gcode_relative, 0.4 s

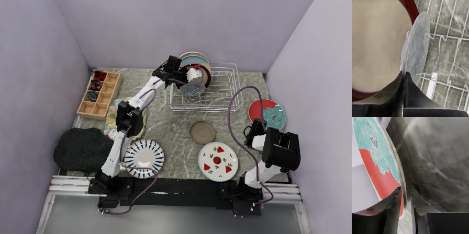R 337 -457 19, 45 -67 -59, -49 36 -79, 17. L 541 -45 143, 38 -70 -60, -92 -23 -31, 4. Camera -126 11 985, 47 0 -88, 3 -100 2

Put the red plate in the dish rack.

T1 G91 G1 X-3.9 Y1.3 Z-4.5 A0.3 B0.7 C0.1 S0.0
T2 G91 G1 X0.1 Y-0.1 Z-0.4 A-0.2 B-0.1 C0.1 S0.0
